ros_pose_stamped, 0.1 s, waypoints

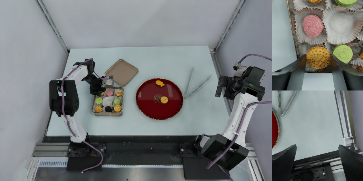R 225 -425 229, 55 -15 -82, -26 -97 0, 85. L 352 259 63, -1 -41 -91, -100 3 0, 47. Camera -175 0 967, 51 3 -86, 1 -100 -3
right_pose: {position: {x: 0.2248, y: -0.4245, z: 0.2290}, orientation: {x: 0.947, y: -0.124, z: 0.295, w: 0.041}}
right_gripper: {position: 0.0850}
left_pose: {position: {x: 0.3519, y: 0.2588, z: 0.0632}, orientation: {x: 0.680, y: -0.703, z: 0.145, w: 0.149}}
left_gripper: {position: 0.0473}

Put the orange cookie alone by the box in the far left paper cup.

right_pose: {position: {x: 0.2253, y: -0.4251, z: 0.2285}, orientation: {x: 0.947, y: -0.120, z: 0.294, w: 0.039}}
left_pose: {position: {x: 0.3519, y: 0.2588, z: 0.0932}, orientation: {x: 0.683, y: -0.702, z: 0.141, w: 0.147}}
left_gripper: {position: 0.0516}
